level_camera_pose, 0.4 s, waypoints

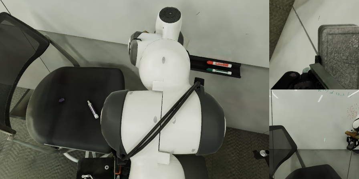R 147 801 600, 9 96 25, -24 -23 94, 47. Camera 992, 1 89 46, 100 -1 0
R537700400509596525476477594047

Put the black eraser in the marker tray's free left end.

R567700397507594532512467594007
